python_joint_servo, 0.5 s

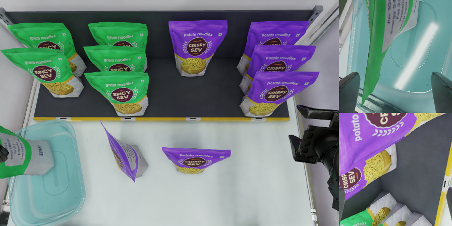R joints -11 77 91 -59 4 81, 352 -349 328, 69 -20 -69, -71 -2 -70, 85. L joints 25 83 106 -80 -6 1, 252 452 317, 44 33 -83, 48 -87 -10, 61. Camera 181 -22 902, 32 2 -95, 2 -100 -1
right.servo_j([-0.195, 1.342, 1.594, -1.026, 0.069, 1.420])
right.gripper.move(0.085)
left.servo_j([0.445, 1.446, 1.843, -1.394, -0.113, 0.011])
left.gripper.move(0.061)

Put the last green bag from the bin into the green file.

right.gripper.move(0.086)
left.servo_j([0.560, 1.486, 1.889, -1.309, -0.003, 0.181])
left.gripper.move(0.060)
